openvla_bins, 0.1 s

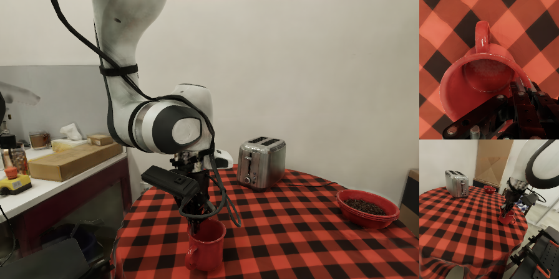R -39 223 515, -2 97 22, -77 -16 62, 4. Camera 424, 0 -97 -25

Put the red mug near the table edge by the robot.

125 131 129 128 128 128 1
